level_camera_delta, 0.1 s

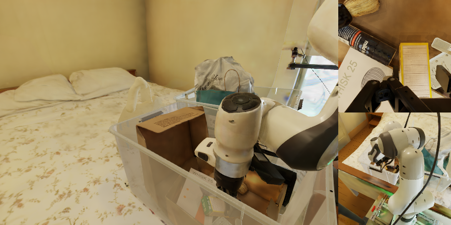R 158 450 340, 6 99 13, 9 12 -99, 59. Camera 449, -1 41 91, 100 2 0

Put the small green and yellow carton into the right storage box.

R490516502501500500499
